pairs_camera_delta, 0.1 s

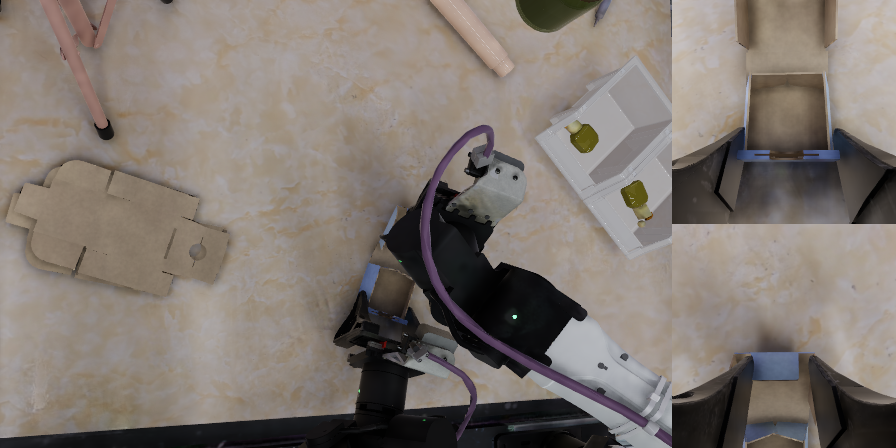R 123 -9 683, 7 -61 79, 93 33 17, 45. L 67 114 712, 20 -87 46, 92 33 22, 70. Camera 703, 24 -6 -97

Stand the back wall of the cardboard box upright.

R: position x=-5 y=-3 z=-3 rotation rx=-1.2 ry=-2.1 rz=-0.7 grip=-2 | L: grip=-4
